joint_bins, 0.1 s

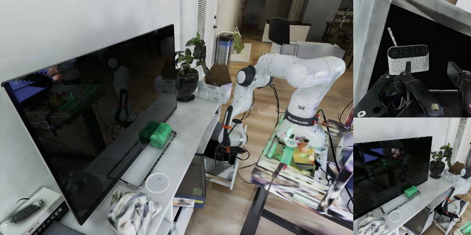R joints -32 99 11 -100 12 206 12, 351 -111 230, 13 3 -99, 84 53 13, 60. Camera 12 960 1301, 49 -67 -56, -81 -58 0

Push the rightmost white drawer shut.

128 128 128 128 128 128 128 174
